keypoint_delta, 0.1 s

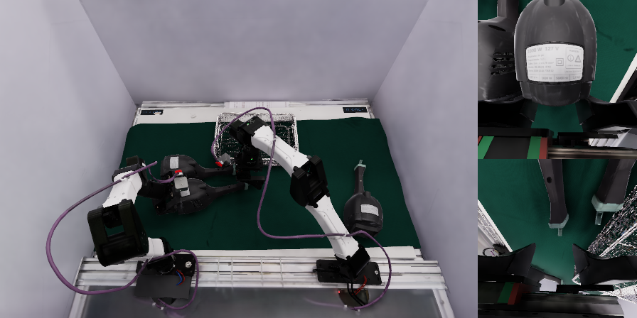R 33 896 484, -12 96 -25, -9 24 97, 85. L -281 908 403, 55 82 17, 27 2 -96, 73. Camera 964, -3 84 54, 100 4 0

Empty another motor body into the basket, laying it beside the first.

R541464508469512519520498530 L473495466478507536494514455
